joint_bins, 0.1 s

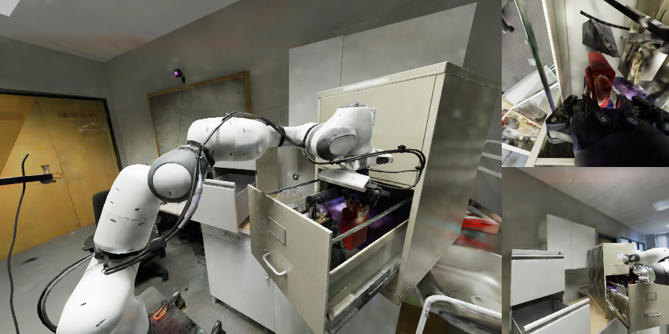R joints -33 25 -14 -70 11 108 -21, 550 -504 347, 23 -11 -97, 45 89 1, 48. Camera -84 -493 639, 81 53 -24, 54 -84 -5

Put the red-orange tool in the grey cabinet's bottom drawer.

126 132 128 143 129 118 129 23
